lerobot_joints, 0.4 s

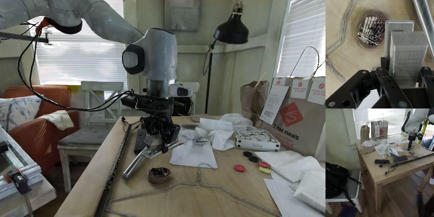R joints 10 60 -63 -118 72 125 -86, 438 346 72, 0 -1 -100, -99 13 0, 39. Camera 712 -23 327, -56 78 -27, 81 59 1
{"j1.pos": 10.5, "j2.pos": 59.9, "j3.pos": -63.1, "j4.pos": -118.1, "j5.pos": 71.7, "j6.pos": 125.2, "j7.pos": -86.1, "grip.pos": 44}

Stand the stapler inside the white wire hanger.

{"j1.pos": 2.7, "j2.pos": 62.8, "j3.pos": -63.3, "j4.pos": -112.0, "j5.pos": 71.7, "j6.pos": 122.9, "j7.pos": -68.7, "grip.pos": 0}
